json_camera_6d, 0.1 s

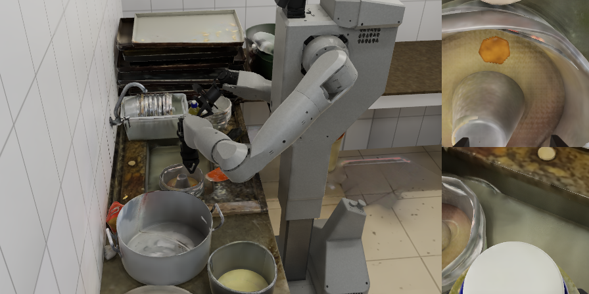R -115 -143 2203, -68 73 -2, -52 -46 72, 59. L -126 89 2095, 3 83 56, 17 54 -82, 40. Camera 1315, 0 -83 -56
{"right": {"position": [-0.115, -0.143, 2.203], "rotation": [-0.515, -0.503, -0.694, -0.519, -0.461, 0.720], "gripper": 0.059}, "left": {"position": [-0.126, 0.089, 2.095], "rotation": [0.985, -0.118, 0.123, 0.167, 0.545, -0.822], "gripper": 0.040}}

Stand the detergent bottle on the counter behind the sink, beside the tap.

{"right": {"position": [-0.115, -0.143, 2.203], "rotation": [-0.515, -0.504, -0.693, -0.519, -0.460, 0.720], "gripper": 0.055}, "left": {"position": [-0.127, 0.092, 2.107], "rotation": [0.993, -0.089, 0.081, 0.117, 0.550, -0.827], "gripper": 0.040}}
